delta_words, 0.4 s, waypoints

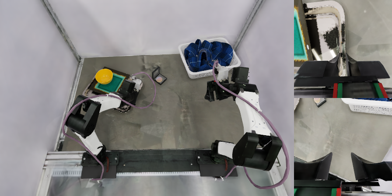R 308 775 458, -32 76 57, 93 13 34, 67. L -135 915 521, 20 78 59, 91 7 -40, 18. Camera 938, -5 86 50, 100 5 0

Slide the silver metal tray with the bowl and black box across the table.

R right 14 up 5 away 16 tipaway 3 ccw 10 tipright 2 close 8 L right 46 up 2 near 50 tipnear 2 tipright 3 close 18
